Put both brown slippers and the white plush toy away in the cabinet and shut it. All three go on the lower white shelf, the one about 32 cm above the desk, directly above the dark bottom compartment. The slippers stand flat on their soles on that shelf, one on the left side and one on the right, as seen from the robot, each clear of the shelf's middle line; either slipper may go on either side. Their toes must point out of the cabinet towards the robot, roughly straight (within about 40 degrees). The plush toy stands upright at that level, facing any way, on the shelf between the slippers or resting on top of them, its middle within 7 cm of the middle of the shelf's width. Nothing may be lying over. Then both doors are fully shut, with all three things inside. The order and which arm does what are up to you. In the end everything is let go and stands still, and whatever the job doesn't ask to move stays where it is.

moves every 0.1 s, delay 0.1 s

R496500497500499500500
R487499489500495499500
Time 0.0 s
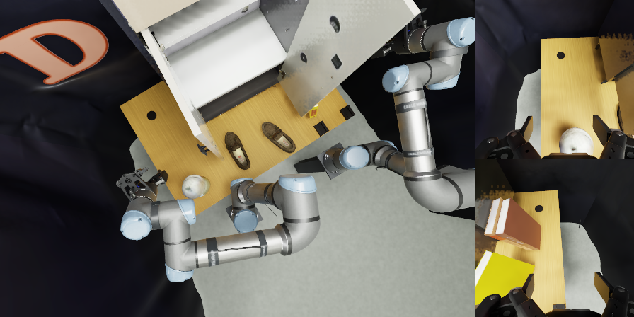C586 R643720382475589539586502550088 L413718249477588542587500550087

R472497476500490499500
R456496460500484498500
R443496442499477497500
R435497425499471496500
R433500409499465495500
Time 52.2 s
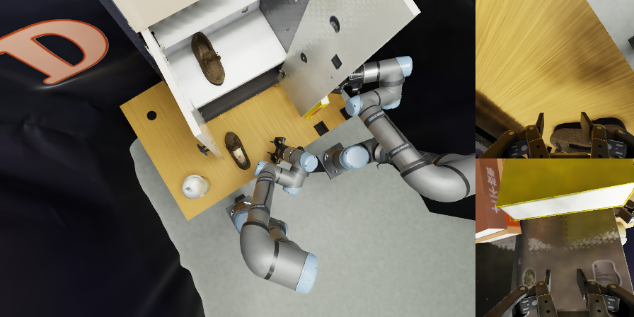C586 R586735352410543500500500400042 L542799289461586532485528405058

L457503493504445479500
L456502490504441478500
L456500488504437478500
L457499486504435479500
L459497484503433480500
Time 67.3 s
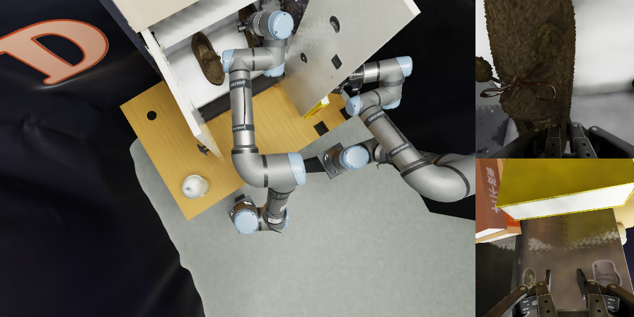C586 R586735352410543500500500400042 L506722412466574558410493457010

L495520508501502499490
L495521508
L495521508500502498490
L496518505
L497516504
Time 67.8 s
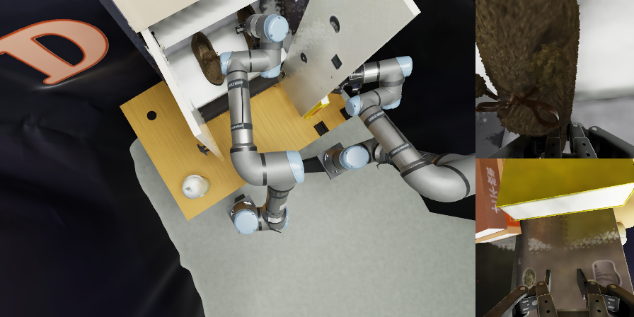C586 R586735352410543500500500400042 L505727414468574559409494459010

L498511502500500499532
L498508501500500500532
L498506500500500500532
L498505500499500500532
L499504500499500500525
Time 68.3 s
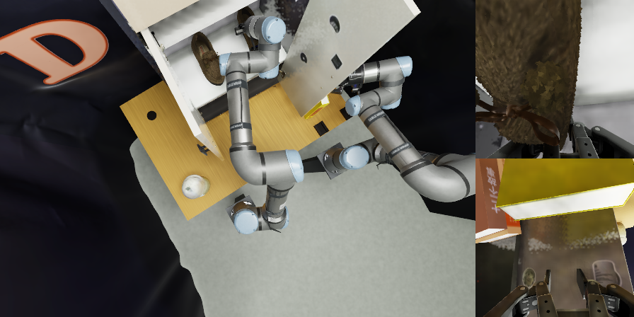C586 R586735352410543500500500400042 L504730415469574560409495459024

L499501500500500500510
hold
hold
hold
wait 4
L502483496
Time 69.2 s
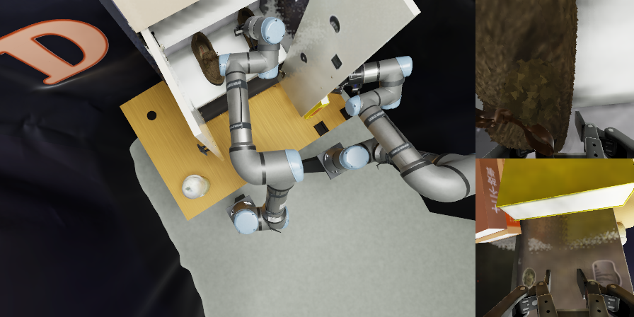C586 R586735352410543500500500400042 L504731415469574559409495459042

L504468492
L509454484
L512444477
L511455480
L509468485
L505480491
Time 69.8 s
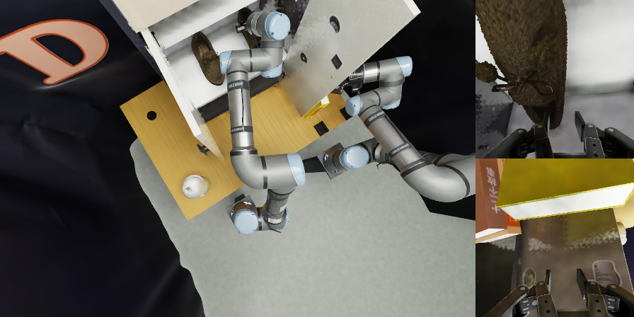C586 R586735352410543500500500400042 L506719411469574559409495459042

L503489495
L502493498
L502496499
L501497499
L501498500
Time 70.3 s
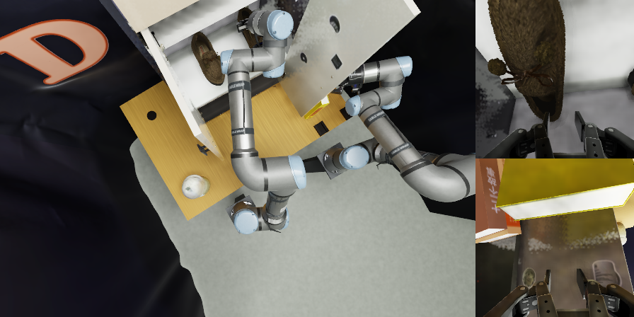C586 R586735352410543500500500400042 L507716409469574559409495459042

hold
hold
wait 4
L501500496499499499500
L504494483499497497500
L510487463499493493500
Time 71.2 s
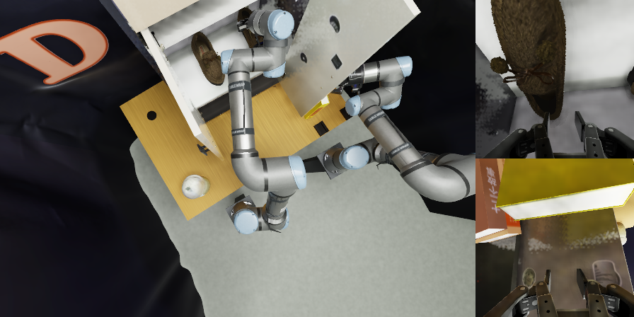C586 R586735352410543500500500400042 L507715409469574559409495459042

L516478438499489489500
L523472411499484485500
L528469386499479481500
L531471364498475478500
L525479389498480483500
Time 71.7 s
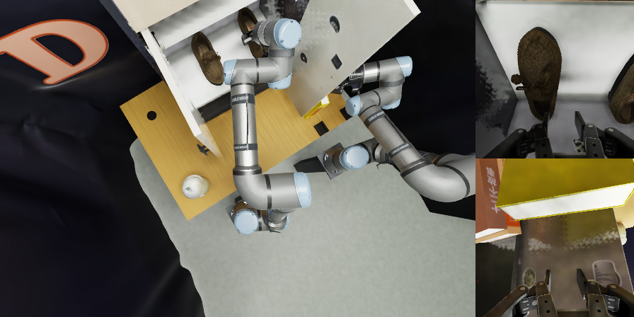C586 R586735352410543500500500400042 L512709389471578555415505447042

L525485377498478482500
L526493365497476481500
L520497391498480485500
L521503377497478484500
L521511369497476484500
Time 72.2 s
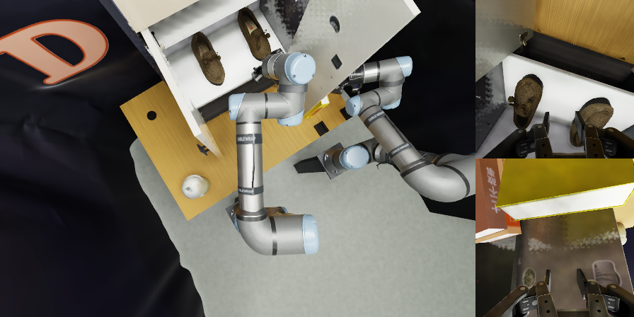C586 R586735352410543500500500400042 L520704352475585547432519429042

L516511395497481488500
L516517388497479487500
L515522389497479488500
L514526390497478488500
L512526401497480490500
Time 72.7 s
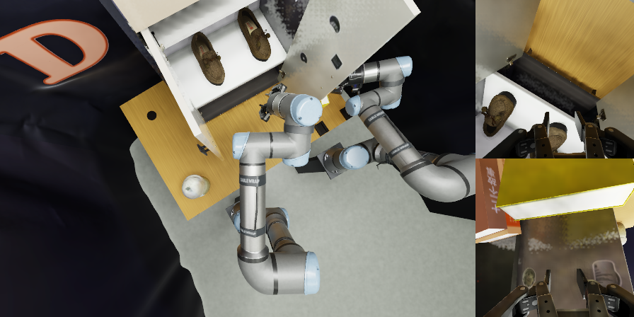C586 R586735352410543500500500400042 L525707317478589539453525416042

L509522423497484492500
L506516449498490495500
L503510470499494497500
L502506484499497498500
L501503492
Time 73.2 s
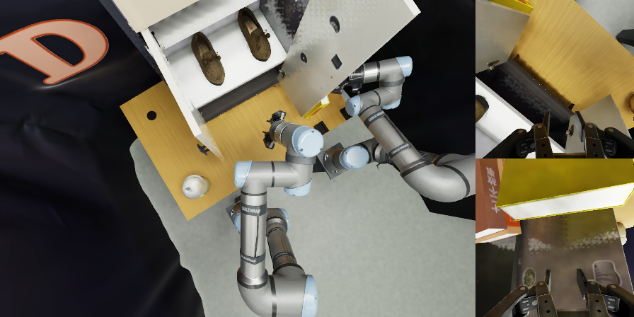C586 R586735352410543500500500400042 L527712297479592534467526409042

L501502496
L500502498
hold
hold
hold
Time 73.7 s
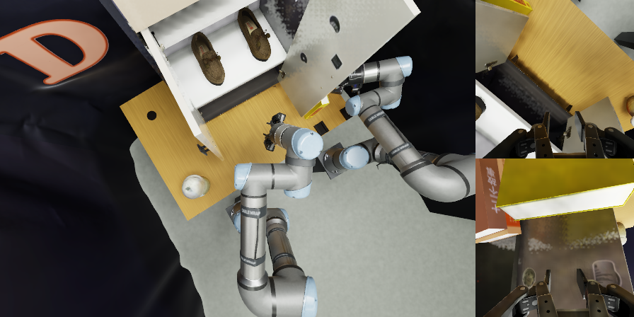C586 R586735352410543500500500400042 L528713295480592533469526408042

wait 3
L497499499
L488500494499500501500
L474501486497499501500
L458504475495498501500
L444506463494497500500
L435509451493496500500
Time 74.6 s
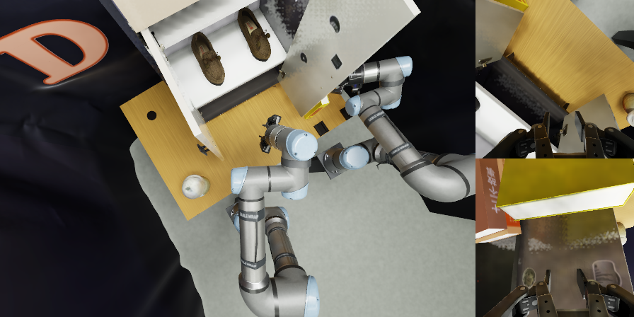C586 R586735352410543500500500400042 L522714292479593531470524408042

L431513439492496499500
L432516430491495498500
L437520423491495497500
L446523420492494496500
L458527420493494495500
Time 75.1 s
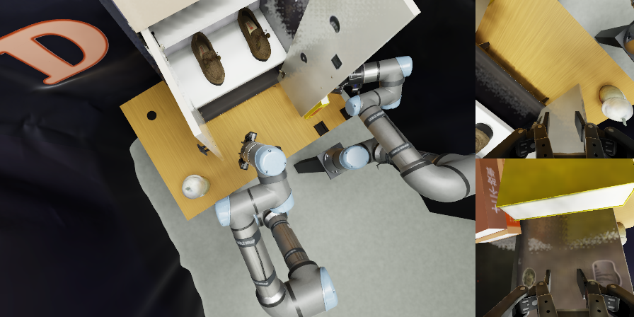C586 R586735352410543500500500400042 L501718274479595522474516405042

L469529424495494494500
L480531431496495494500
L489532440498495495500
L496532451499495495500
L500530461500495496500
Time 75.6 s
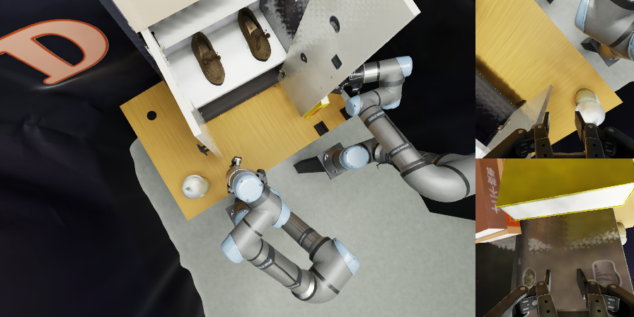C586 R586735352410543500500500400042 L492726251483597515481512403042

L502527471501496497500
L503523479501497498500
L503517486
L502511492
L501507495
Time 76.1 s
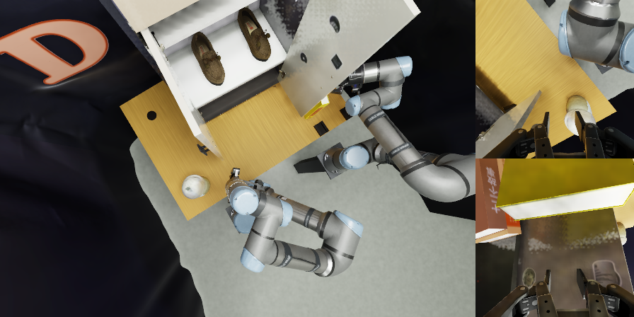C586 R586735352410543500500500400042 L492734242485598515485513402042

L501504498
L500502499
hold
hold
hold
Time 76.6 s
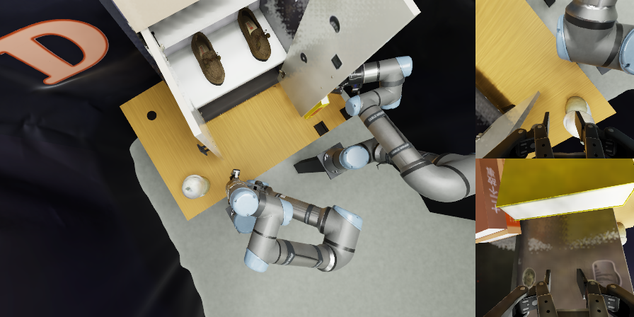C586 R586735352410543500500500400042 L492735242485598515485513402042

hold
L499502500500498498500
L494507502501494495500
L487515504502488490500
L478524506504480484500
L468533507506472477500
L459540507509464471500
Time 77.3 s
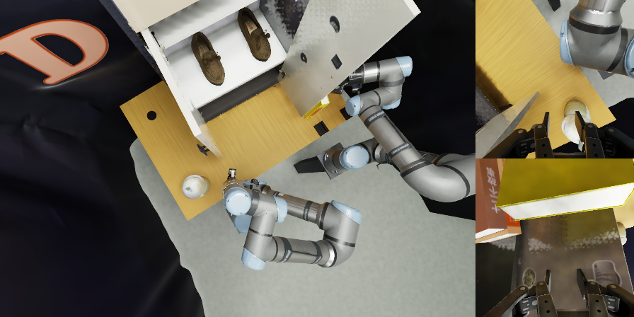C586 R586735352410543500500500400042 L489738242491598515495515401042

L451545505512457466500
L445547502516450463500
L439546498520445461500
L434543492523441460500
L430539486527438460500
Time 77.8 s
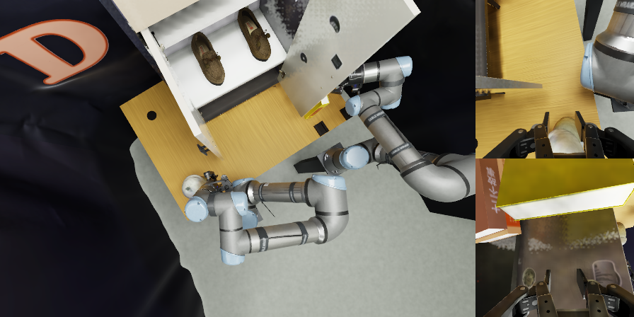C586 R586735352410543500500500400042 L477750244513595527538520410042

L428534479529436461500
L427528472531436464500
L428522466532437467500
L432517461531441471500
L438513458530446475500
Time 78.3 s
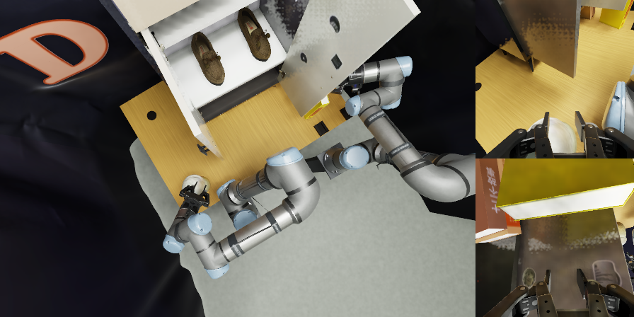C586 R586735352410543500500500400042 L454762238516572568593511466042

L446509458527453479500
L456507462523462484500
L468504471517472488500
L480503480511482493500
L489502488506490496500
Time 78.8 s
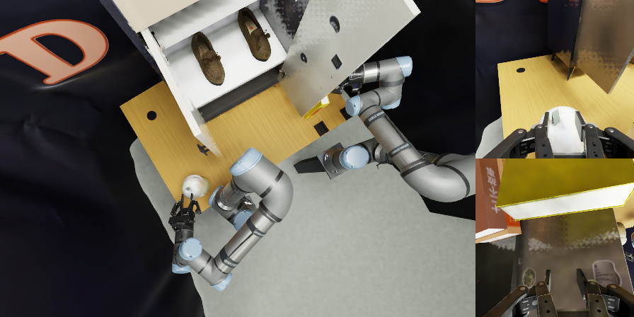C586 R586735352410543500500500400042 L438764227493550586599494512042

L495501494503495498500
L498500497501497499500
hold
hold
hold
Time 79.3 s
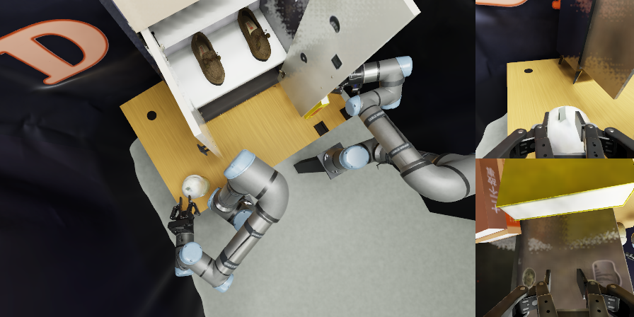C586 R586735352410543500500500400042 L436765225488547587598491519042

hold
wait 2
L500504505500501500494
L500509509500501500494
L500512513500501500494
L500515516
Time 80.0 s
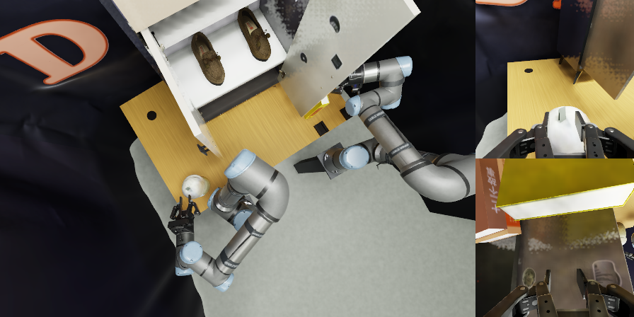C586 R586735352410543500500500400042 L436765225488547587598490519040

L500512514
L500512515
L499512516
L498513517
L498513518
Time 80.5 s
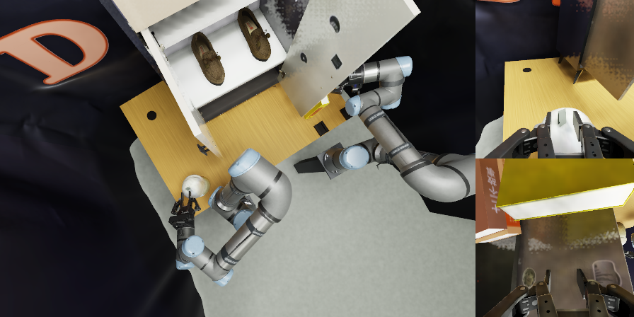C586 R586735352410543500500500400042 L436769230488547587598490518036

L498510514
L499508512
L499506509
L499504506500500500464
L500503504500500500464
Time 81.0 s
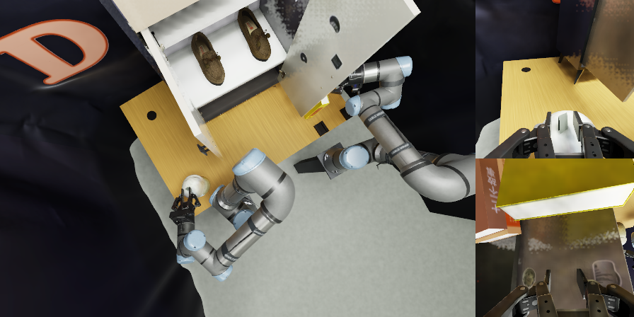C586 R586735352410543500500500400042 L436772234488547587598490518036

L500502502500500500464
hold
L500500501500500500474
L500500501500500500486
L500500501500500500489
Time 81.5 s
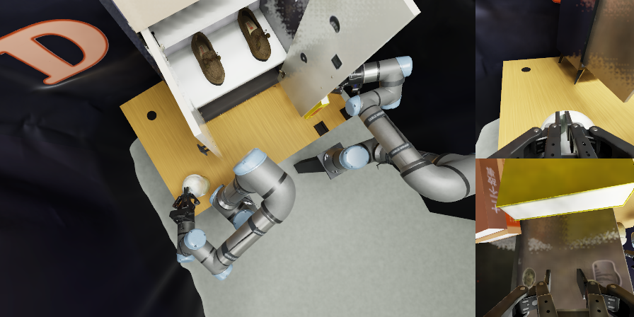C586 R586735352410543500500500400042 L436773235488547587598490519010

L500500500500500500491
L500500500500500500492
L500500500500500500493
L500500500500500500493
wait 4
L500480500
L500460500
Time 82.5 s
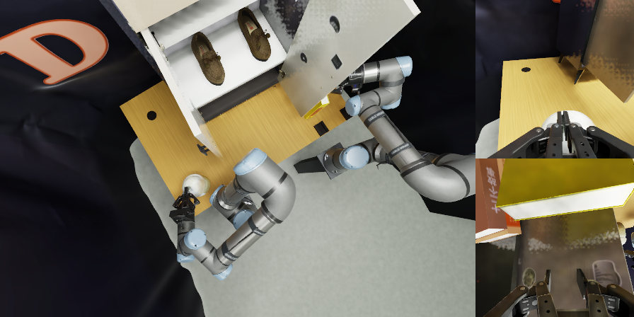C586 R586735352410543500500500400042 L436772235488547587598490519006

L500461499
L500468499
L500480500
L500490500
L500500500
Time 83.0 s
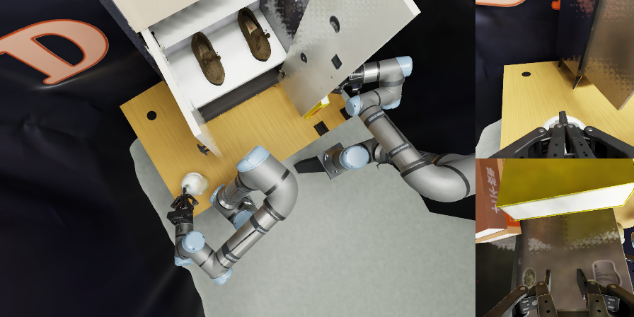C586 R586735352410543500500500400042 L436764235488547587598490519000

L500500500
hold
hold
L500501500500500500540
L500501500500500500540
L500501500500500500540
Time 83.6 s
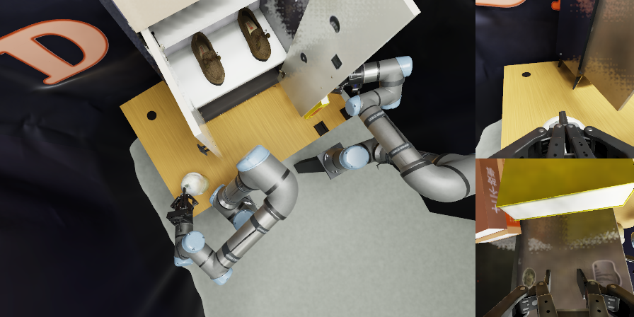C586 R586735352410543500500500400042 L436763235488547587598490519000

L500501500500500500540
L500500500500500500532
L500500500500500500517
hold
hold
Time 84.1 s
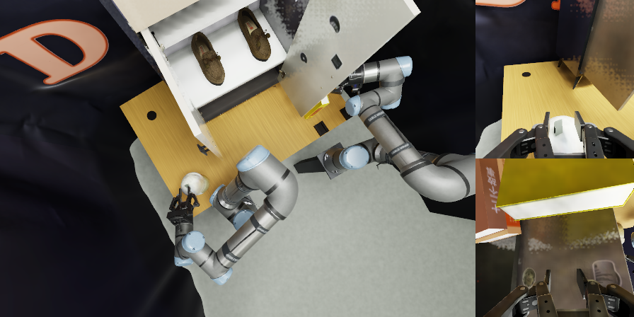C586 R586735352410543500500500400042 L436763235488547587598490519040

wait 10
L499504503500496501500
L498507506500492502500
L497510508500489502500
L497512509500488502500
L496513509500489502500
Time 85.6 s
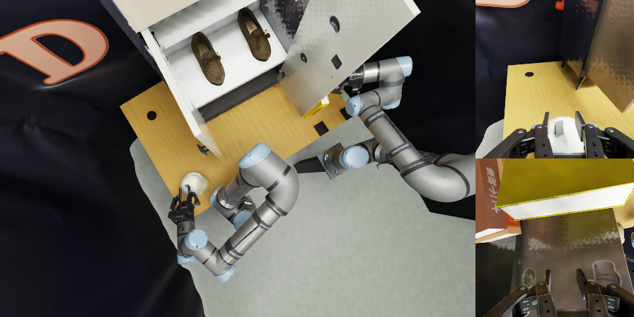C586 R586735352410543500500500400042 L435764236483547587597491524041

L497513508500490502500
L497512507499492502500
L497511506499493501500
L498510506499493501500
L498508504500495501500
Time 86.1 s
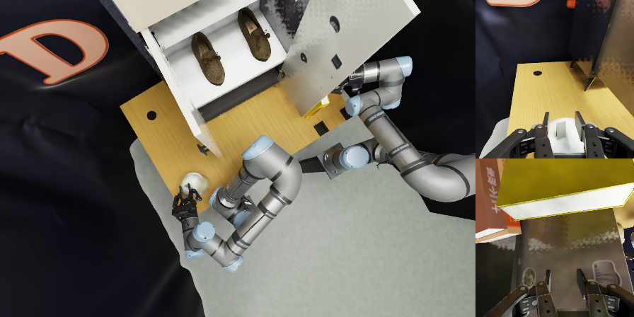C586 R586735352410543500500500400042 L434768238474547584594493533041

L499507504500496501500
L499507503
L499507503
L499507503
L499507502500498500500
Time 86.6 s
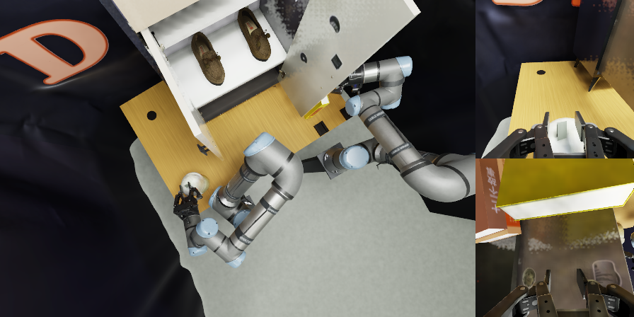C586 R586735352410543500500500400042 L434770239470547583593494537041

L499506503
L499505502
L499505502
L500505502
L500505502
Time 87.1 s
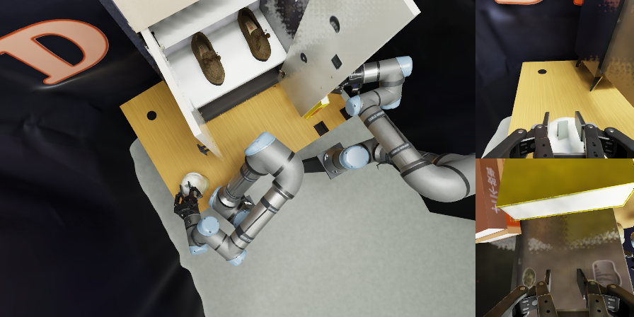C586 R586735352410543500500500400042 L434772240469547583592494538041

L500505502
L500504502500499500500
L500504502
L500504502
L500504502
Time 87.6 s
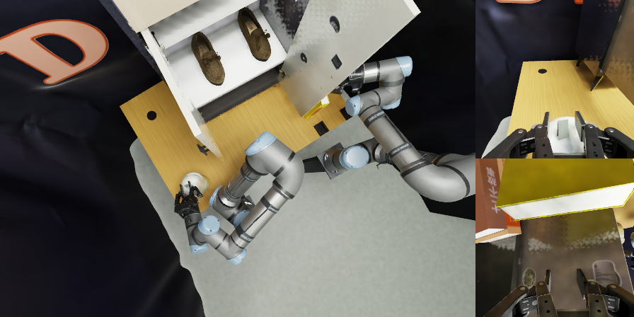C586 R586735352410543500500500400042 L434773240469547582592494538041

L499504502
L499504502500499501500
L500503501500499501460
L500502501500499500460
L500502501500499500460
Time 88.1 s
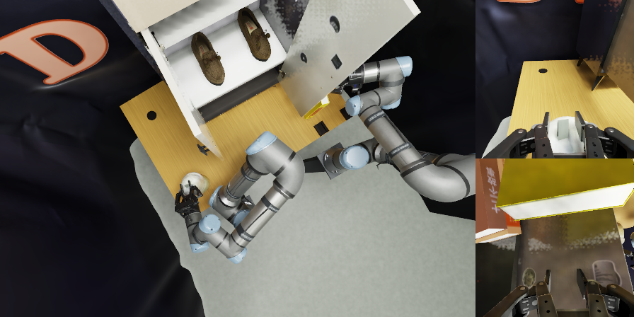C586 R586735352410543500500500400042 L433774241468547582592495539041

hold
L500501500500500500468
L500501500500500500483
L500500500500500500487
L500500500500500500488
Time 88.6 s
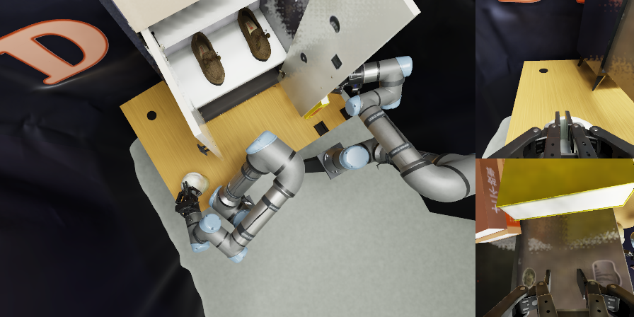C586 R586735352410543500500500400042 L433774241467547582592495540012

L500500500500500500489
L500500500500500500489
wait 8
L500492500
L500485500
L500470500
L500457500
L500463500
L500472500
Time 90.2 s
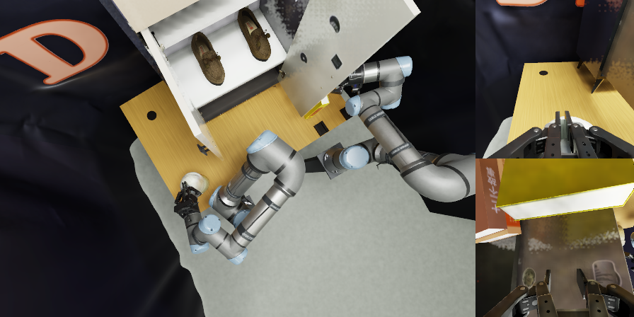C586 R586735352410543500500500400042 L433769241467547582592494540011

L500483500
L500491500
L500496500
hold
hold
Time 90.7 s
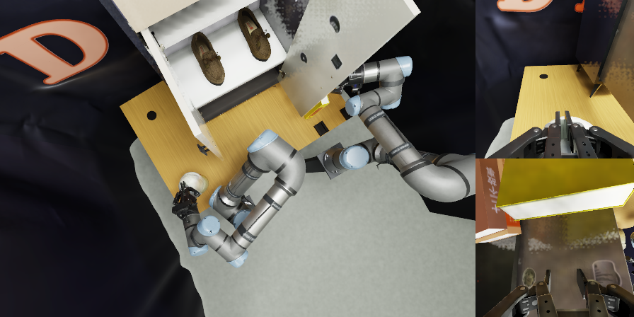C586 R586735352410543500500500400042 L433763241467547582592494540011

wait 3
L500501499
L500501498498500498490
L499499495496499496490
L498498491493498493490
L496495487490496491490
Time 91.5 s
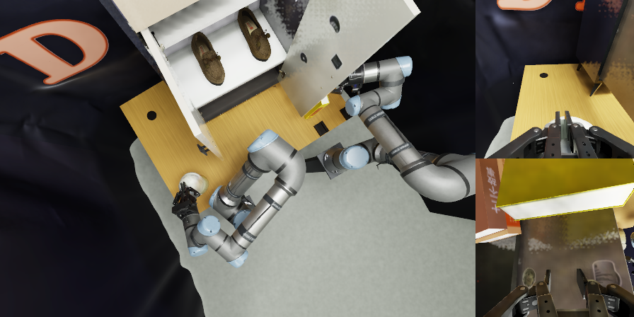C586 R586735352410543500500500400042 L433763240468548581591494540011

L495492483488494490490
L492488480486491489490
L490484476484489489490
L487479474483486489490
L484473472482483490490
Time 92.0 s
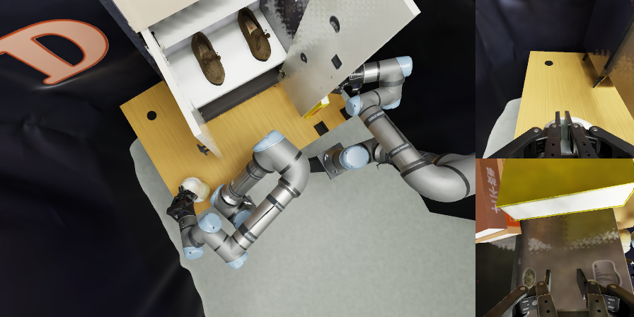C586 R586735352410543500500500400042 L432761235468562572588490547011

L482467471482480492490
L480462471483478494490
L479457473484477497490
L479453475486476500490
L480451478488477502490
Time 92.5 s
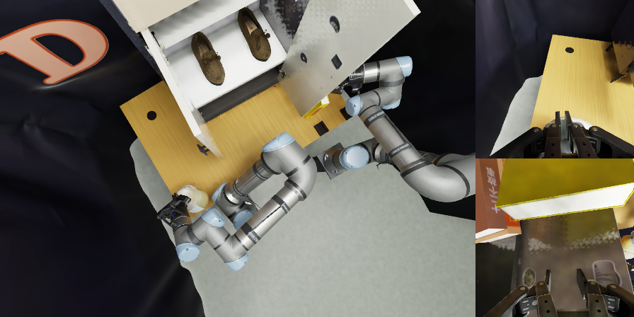C586 R586735352410543500500500400042 L426752227462576552575493565011

L481452481491478503490
L484455484493481504490
L487461488495484504490
L491470491497488504490
L494480495498492503490
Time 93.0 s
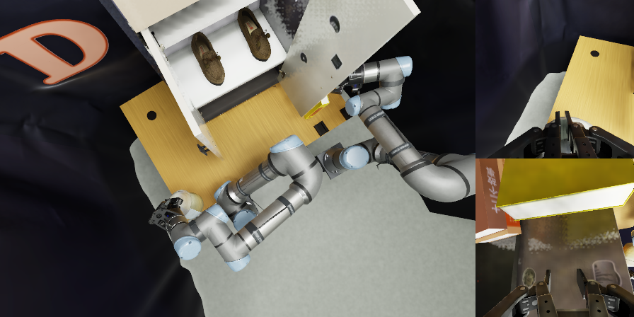C586 R586735352410543500500500400042 L421740221451579536561501579011

L497488497499496502490
L498493499
L499496500
L500497500
L500498500
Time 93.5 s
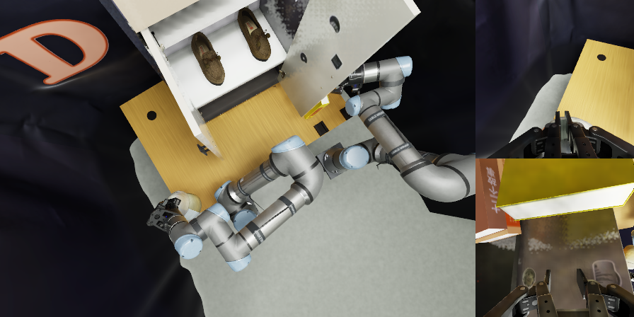C586 R586735352410543500500500400042 L420735220447579532555504583011

hold
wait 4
L502501503
L507501509499500499490
L516502518498500498490
L526504529497499497490
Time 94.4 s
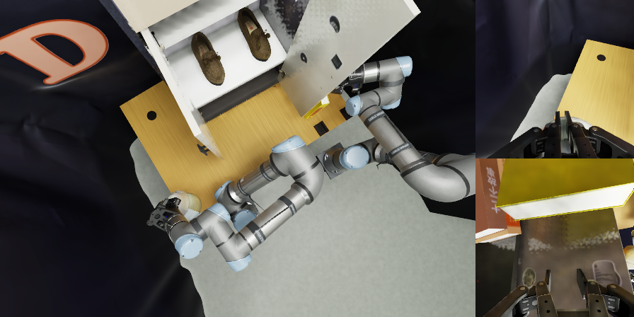C586 R586735352410543500500500400042 L420734220447579532555504583011

L538505538496499497490
L550506545495498498490
L561505548494498499490
L571503548495497501490
L578501544496496504490
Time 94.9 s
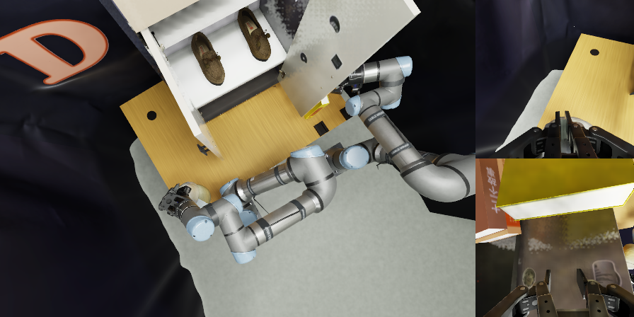C586 R586735352410543500500500400042 L432736232449581527555507583011

L584497537498494506490
L586494529501493509490
L587490520505493512490
L585487510509493514490
L582484501513493515490
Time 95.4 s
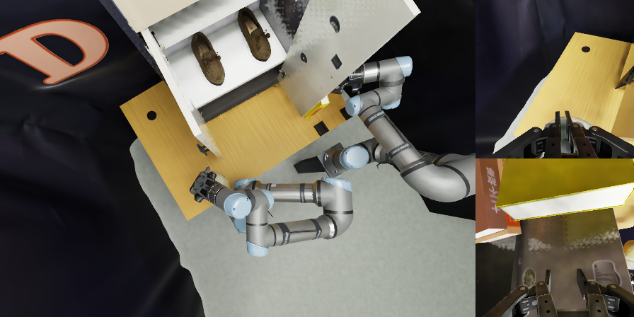C586 R586735352410543500500500400042 L457734243442578523549511586011

L576483493517493515490
L569481486521494514490
L561480481524495513490
L552480477525496511490
L543481476525497509490
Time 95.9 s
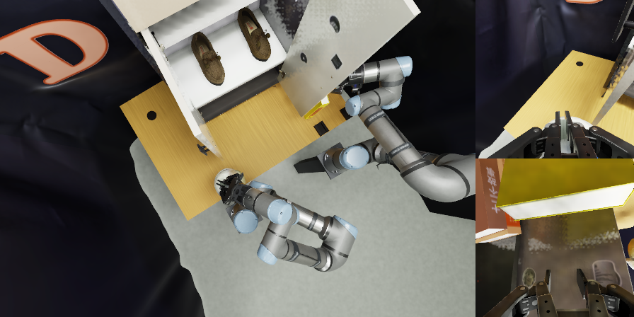C586 R586735352410543500500500400042 L480729242429564531542503591011

L535484477523498507490
L526487480520499505490
L518491485515499503490
L511494490510500502490
L506497494506500501490
